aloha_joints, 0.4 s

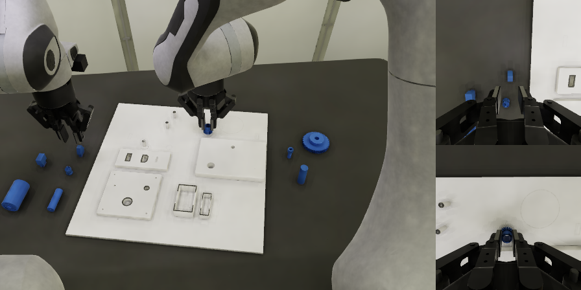R joints 20 24 -1 -127 1 150 -12, 519 -75 43, -1 0 -100, -26 -97 0, 14. L joints 4 13 -7 -139 3 152 -35, 493 226 77, 0 0 -100, -26 -96 0, 25. Camera -151 5 702, 67 -10 -74, -15 -99 0
[0.079, 0.219, -0.118, -2.426, 0.055, 2.647, -0.606, 0.29, 0.352, 0.413, -0.021, -2.220, 0.014, 2.626, -0.205, 0.17]

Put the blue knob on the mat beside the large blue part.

[0.073, 0.300, -0.116, -2.380, 0.066, 2.677, -0.617, 0.29, 0.298, 0.272, -0.039, -2.287, 0.016, 2.556, -0.271, 0.00]
